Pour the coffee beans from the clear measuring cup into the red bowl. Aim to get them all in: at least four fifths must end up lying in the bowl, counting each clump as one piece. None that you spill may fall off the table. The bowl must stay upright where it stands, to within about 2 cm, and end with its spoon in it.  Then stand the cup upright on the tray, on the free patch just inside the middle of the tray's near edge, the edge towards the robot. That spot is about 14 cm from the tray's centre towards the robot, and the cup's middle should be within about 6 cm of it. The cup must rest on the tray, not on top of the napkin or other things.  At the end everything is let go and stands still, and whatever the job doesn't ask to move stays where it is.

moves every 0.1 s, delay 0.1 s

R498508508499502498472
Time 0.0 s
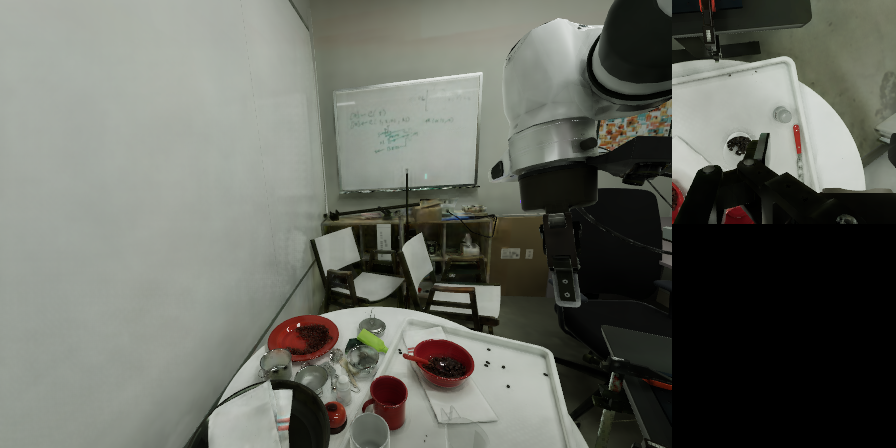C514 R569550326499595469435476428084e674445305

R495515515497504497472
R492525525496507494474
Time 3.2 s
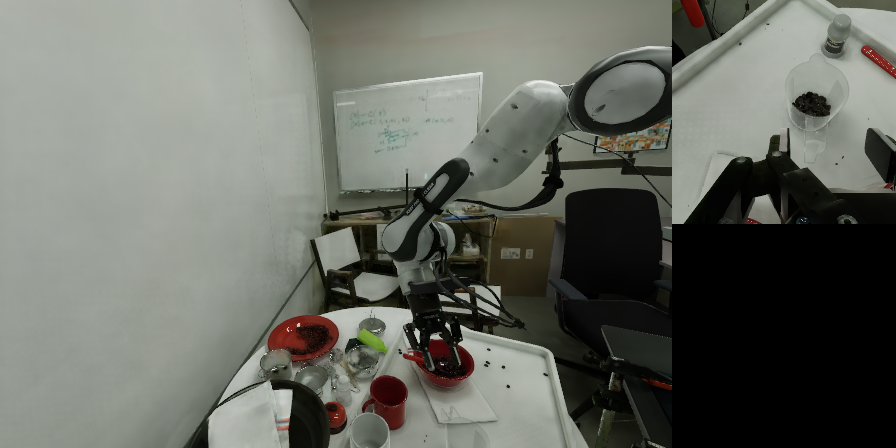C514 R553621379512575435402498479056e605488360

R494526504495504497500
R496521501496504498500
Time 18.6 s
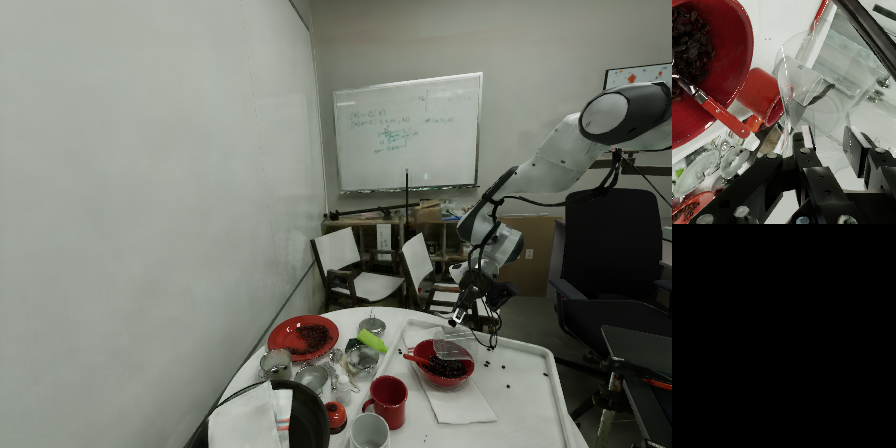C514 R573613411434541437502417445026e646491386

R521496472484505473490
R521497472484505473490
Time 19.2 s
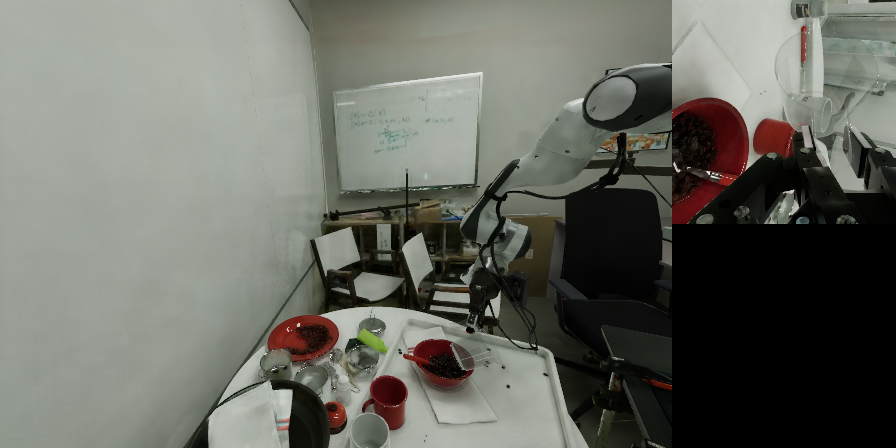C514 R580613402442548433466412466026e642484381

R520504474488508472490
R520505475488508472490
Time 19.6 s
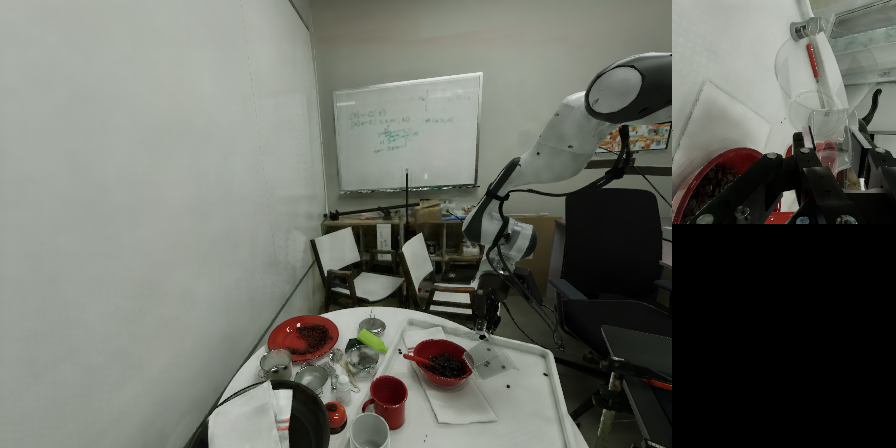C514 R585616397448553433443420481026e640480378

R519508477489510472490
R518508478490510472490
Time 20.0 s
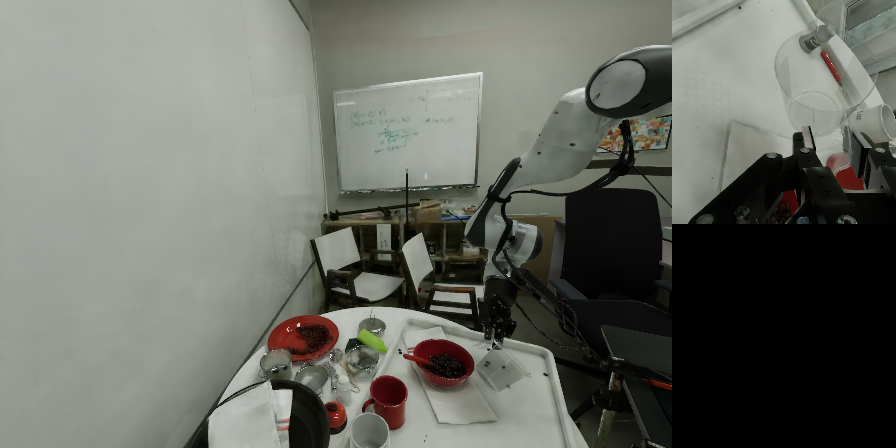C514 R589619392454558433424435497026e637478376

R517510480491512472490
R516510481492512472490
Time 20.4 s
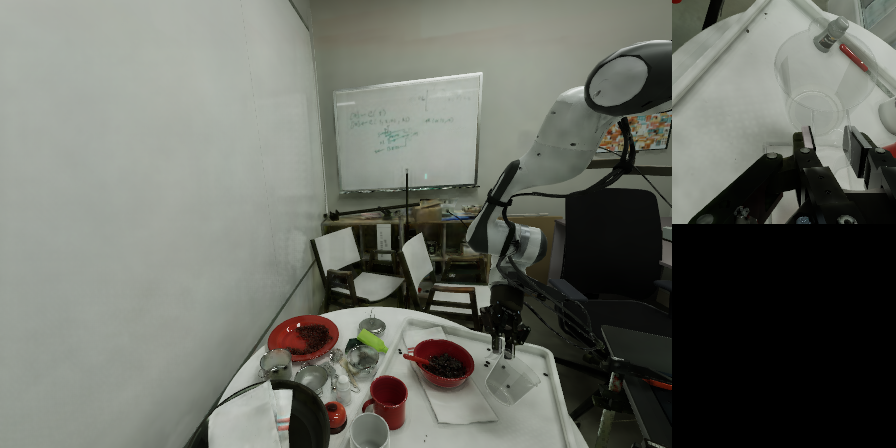C514 R593623388460563434411456512026e633477374

R513513483493513473490
R513514484493514473490
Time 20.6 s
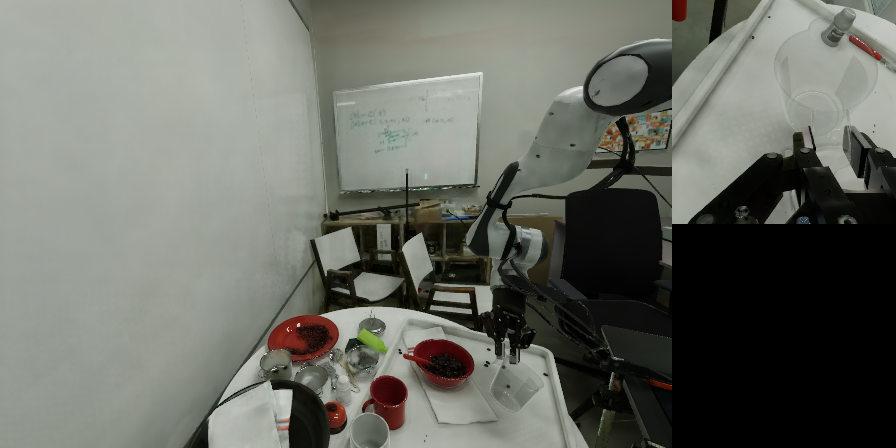C514 R594625386463566434407468520026e631477373

R513519484494515473490
R513524484494516473490
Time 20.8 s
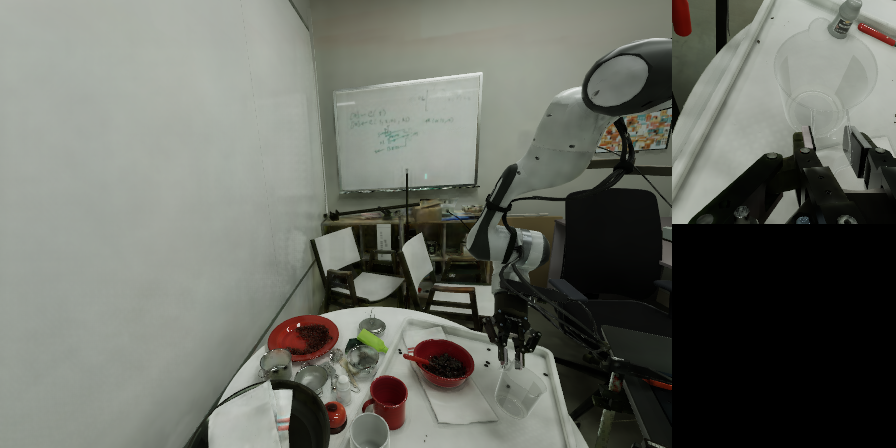C514 R596628384467568435406480527026e630477372

R511531485496513479490
R509537486496509485490
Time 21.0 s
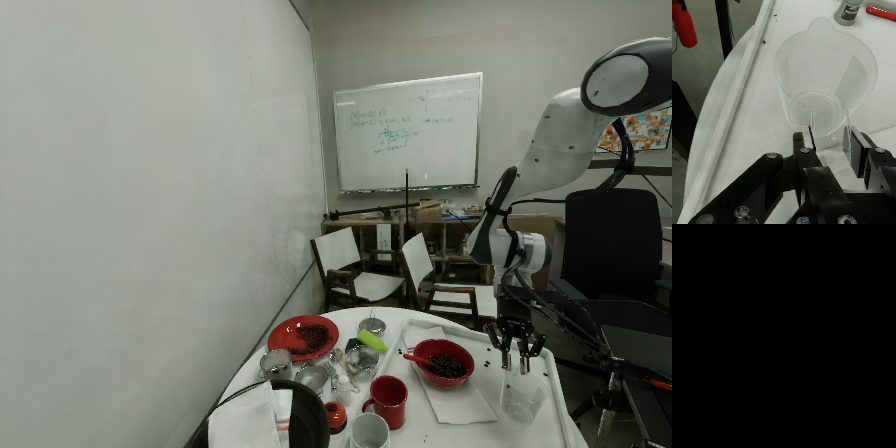C514 R598631382470571436406491534026e628478371

R506537490497506490490
R504535493497504493490
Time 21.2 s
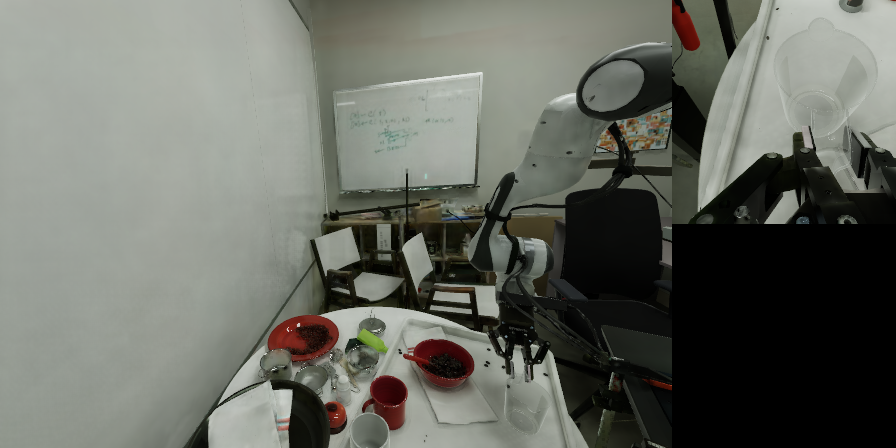C514 R600635381472572437407496537026e626480372

R500528497498503496490
R496522500498502497490
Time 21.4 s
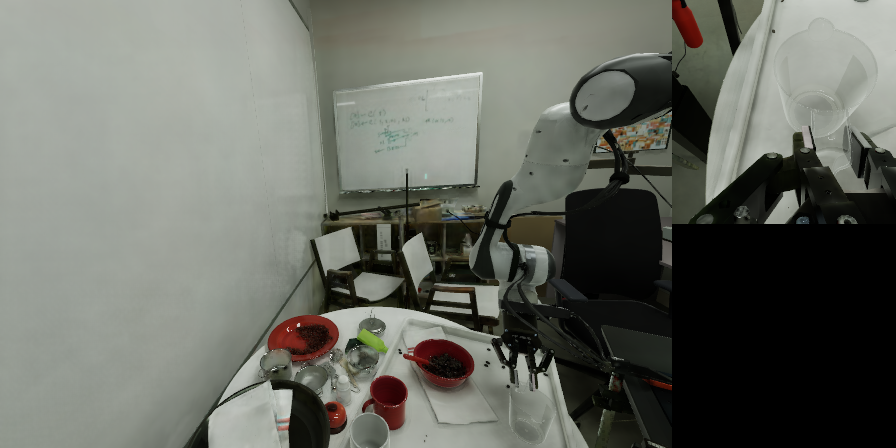C514 R601639380472572437407498538026e625483373

R494515500498501498533
R493510500498501499533
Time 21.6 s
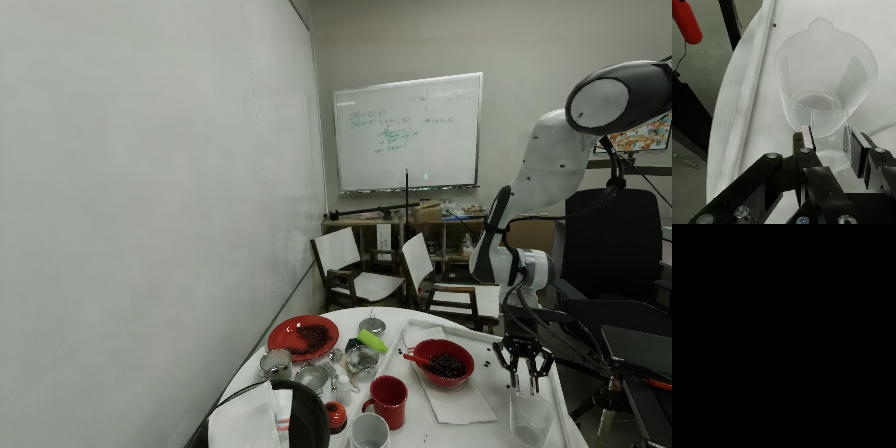C514 R601641380473572437408499538026e625484374

R493508499499501499533
R494507499498501499526
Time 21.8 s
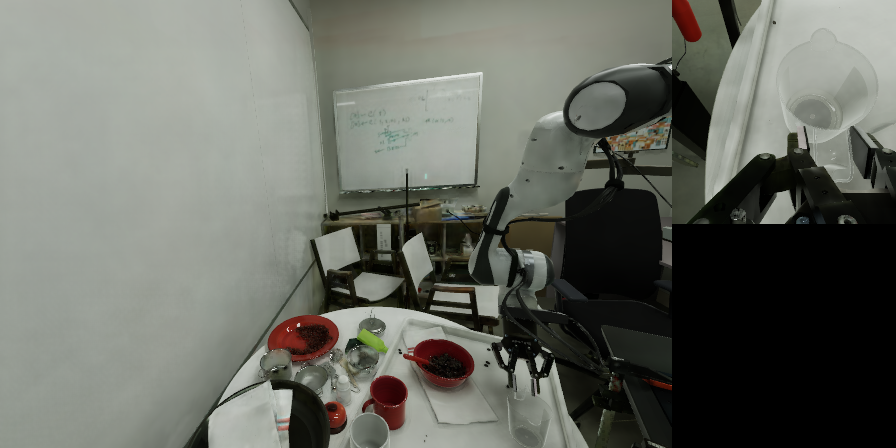C514 R601641380473572437408498538041e624485374

R494506498498501499517
R494506498498501499509
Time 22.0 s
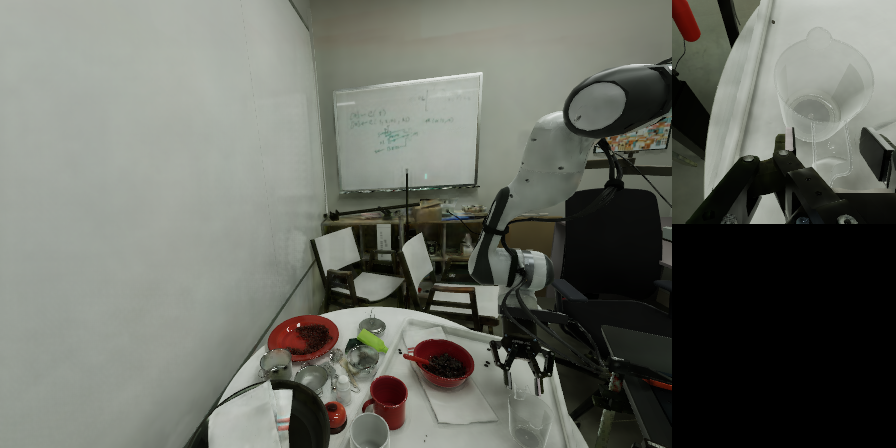C514 R601642380473572437408498538058e624485374

R495506497
R496504498
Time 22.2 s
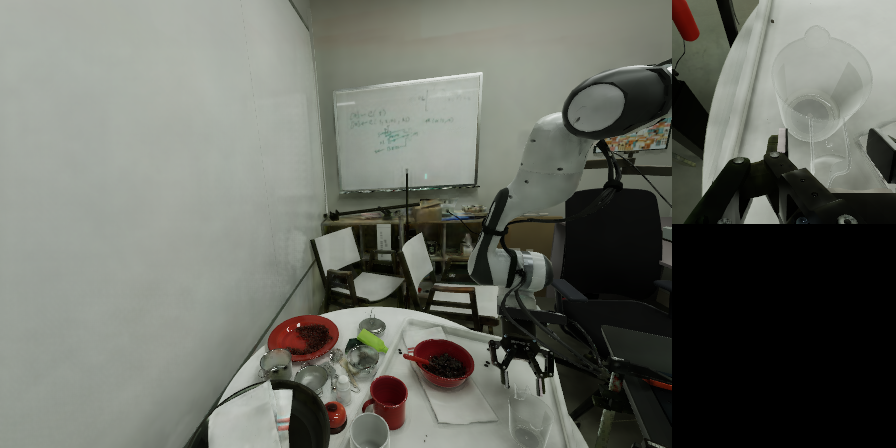C514 R600642380473572436408499538059e624486375

R498503499
R499500500
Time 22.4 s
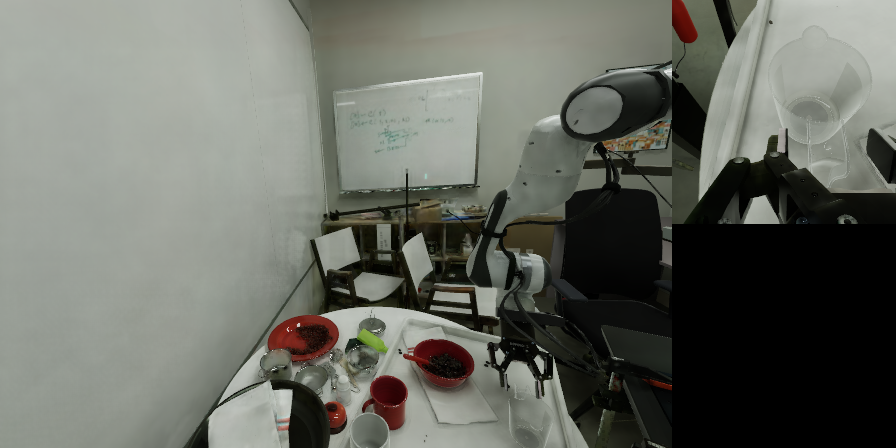C514 R600643380473572436408500539059e624487375

hold
R500498500
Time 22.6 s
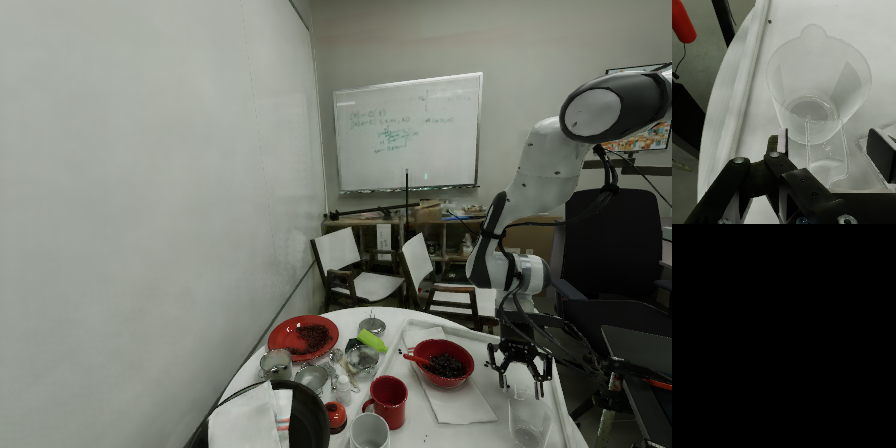C514 R599644380473572436408500539059e623487375

R501498500
R503490505500500500525
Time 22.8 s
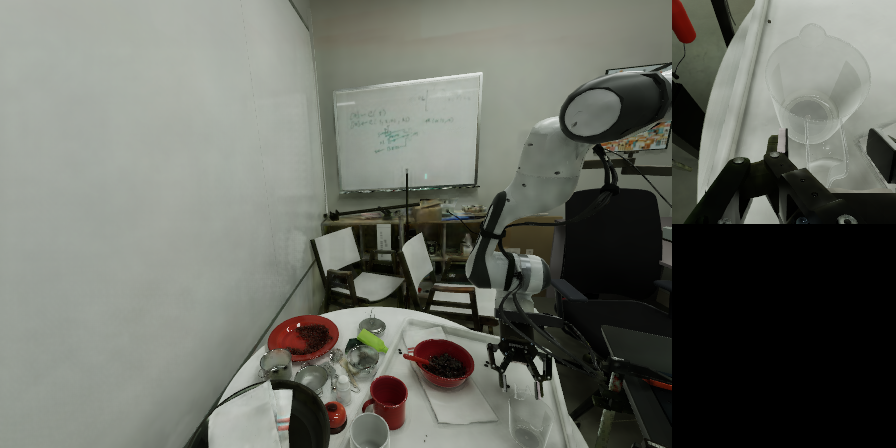C514 R599644380473572436408500539059e624487375

R505483510500500500525
R508465517500500500523
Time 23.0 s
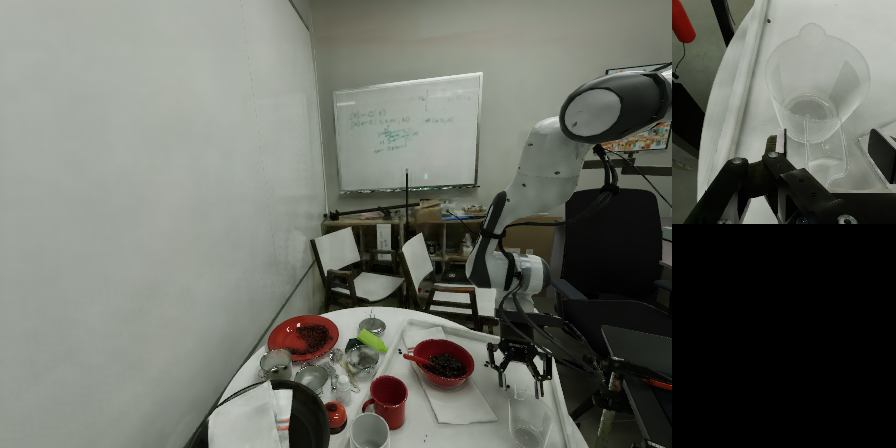C514 R599643381473572436408500540069e624487375

R512448522500499500515
R514434521499499500507
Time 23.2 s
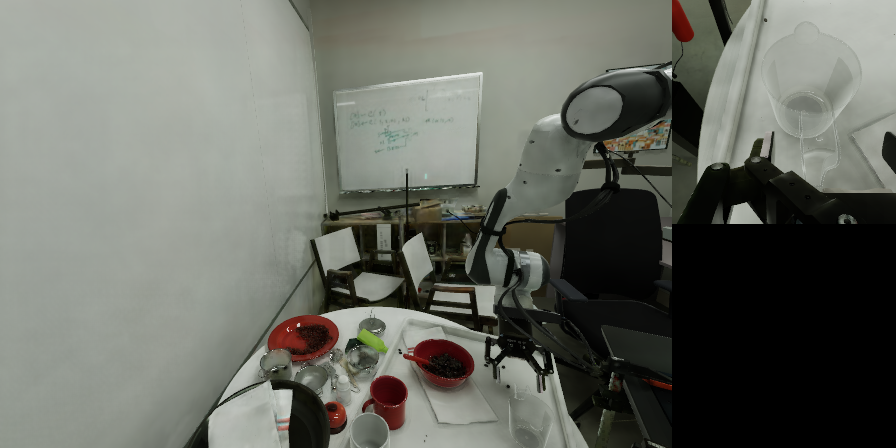C514 R600639384472572437408500540084e625484374

R513425518
R512430510
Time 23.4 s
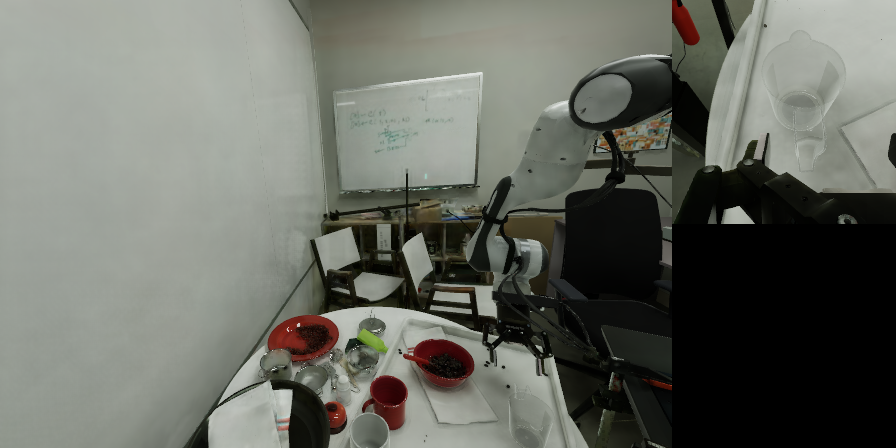C514 R601630389472572437408499540084e628479372

R511438502
R510458494
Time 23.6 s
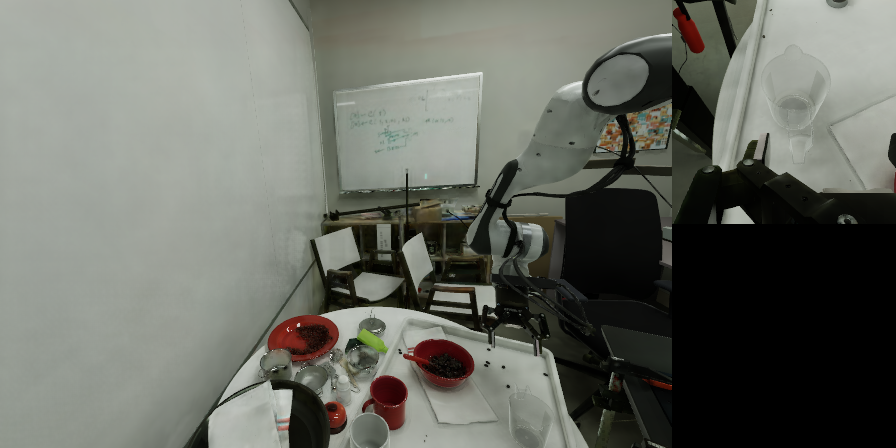C514 R601621392471572437409499541084e630474369

R509474490
R509487488
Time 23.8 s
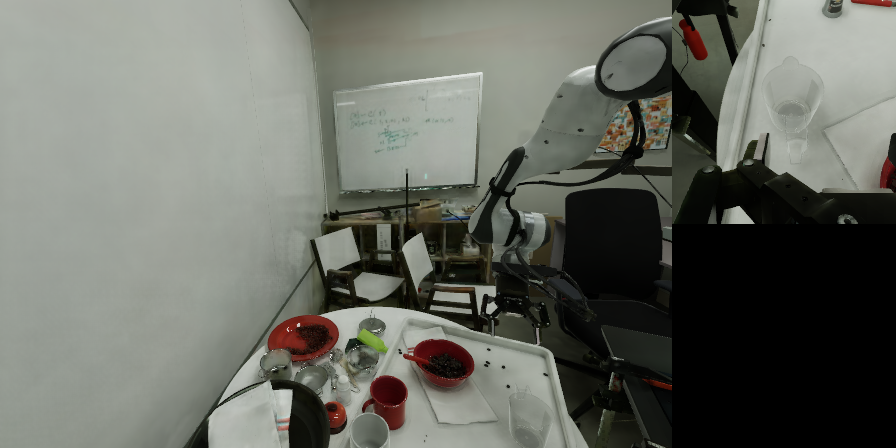C514 R601617392471572437409499541084e632471367

R509492489499497498500
R509494491499497499500
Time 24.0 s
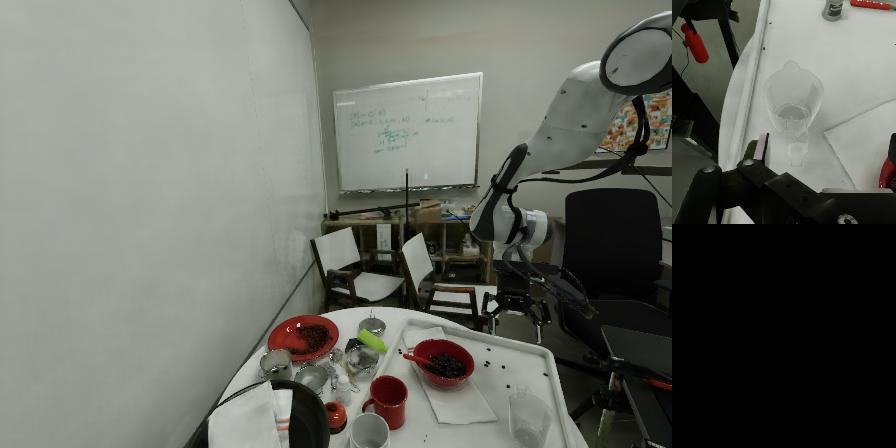C514 R602616391471572437409499541084e632470367

R508493492
R506493494
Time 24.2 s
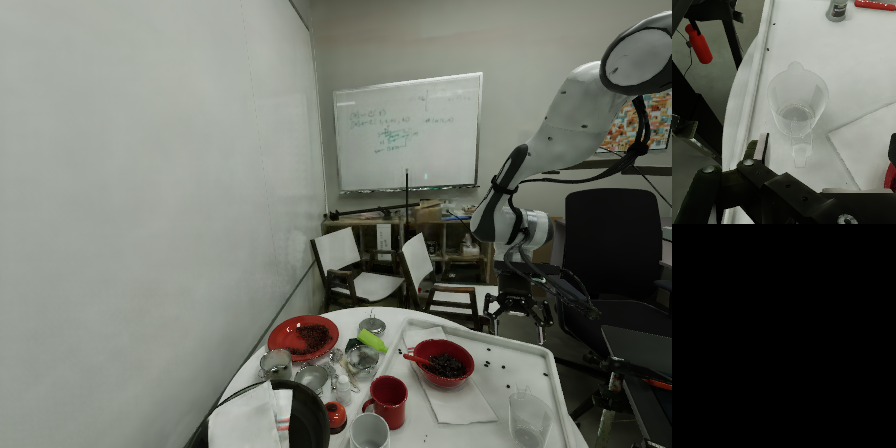C514 R603616390472572436408500540084e632470366

R503493496
R501495498
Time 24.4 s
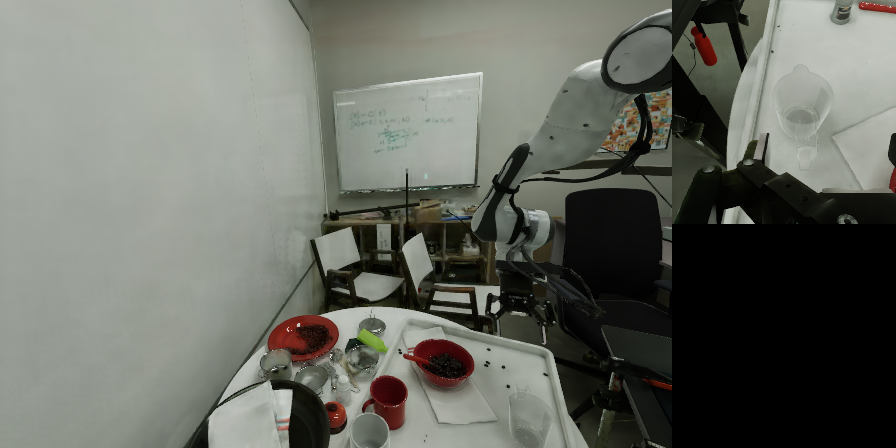C514 R604615390472571436408500539084e633469366

R500497499
hold
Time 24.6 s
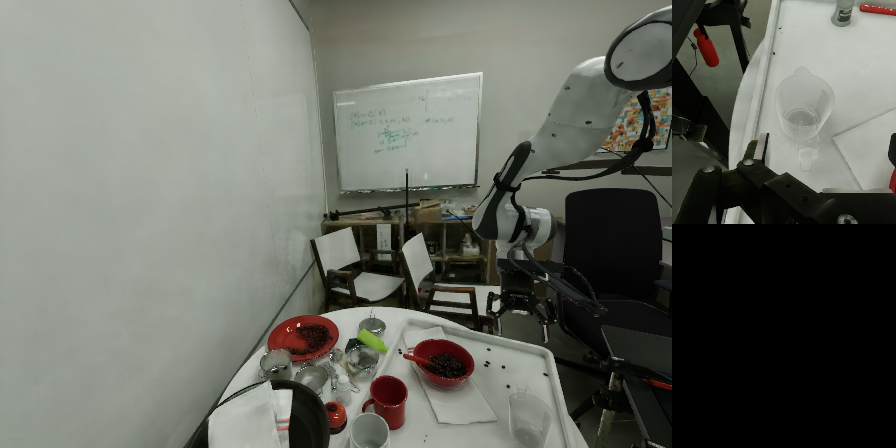C514 R604614389473572436408500539084e633468365

hold
R500502500
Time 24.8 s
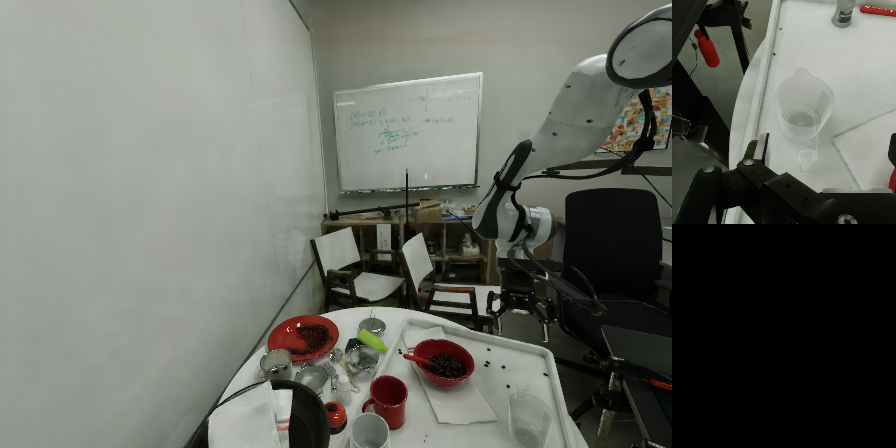C514 R604614389473572436408500539084e633468365

R500502501
R500502501
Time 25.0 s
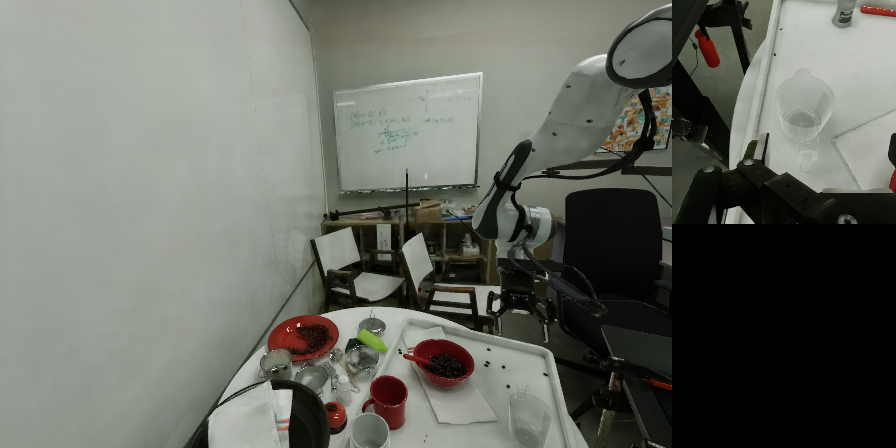C514 R604614389473572436408500539084e633468365

R500502501
R500502501
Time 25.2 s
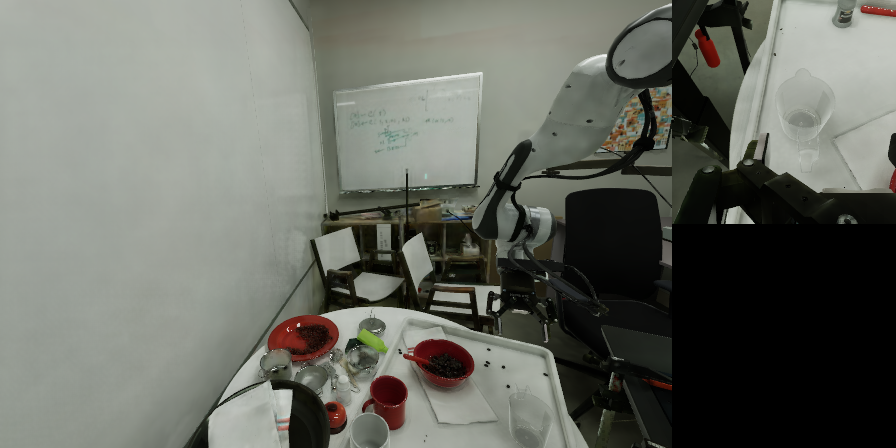C514 R604614389473572436408500539084e633468365

R500502501
R500502501
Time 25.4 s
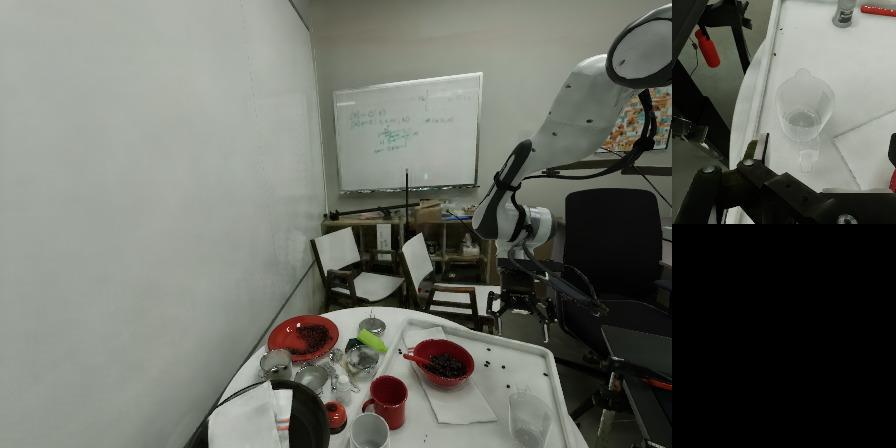C514 R604614389473572436408500539084e633468365

R500502501
R500502501
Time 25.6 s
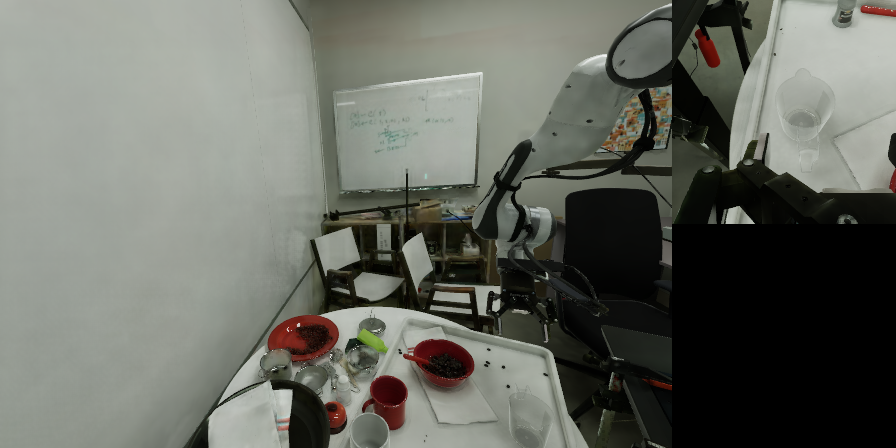C514 R604614389473572436408500539084e633468365

R500502501
R500502501
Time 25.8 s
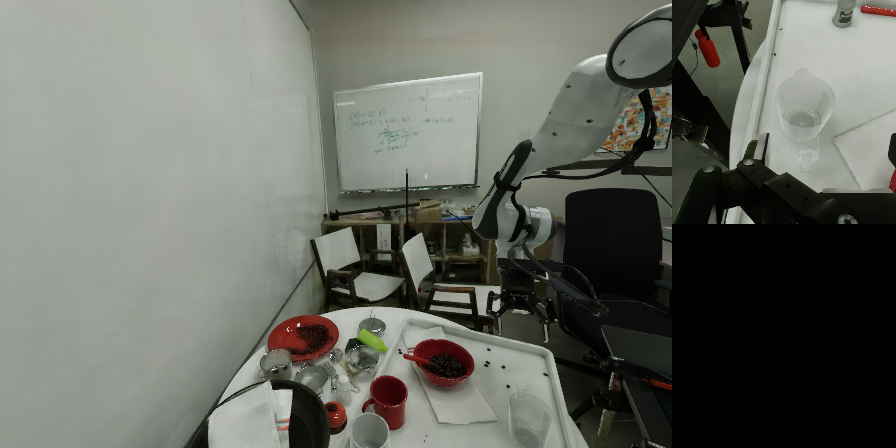C514 R604614389473572436408500539084e633468365

R500502501
R500502501
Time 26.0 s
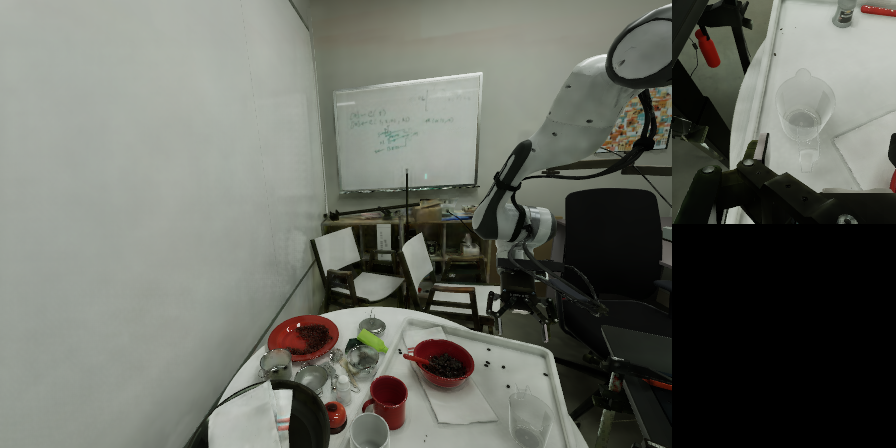C514 R604614389473572436408500539084e633468365

R499502502
R499501502
R499501502
R499501502
done
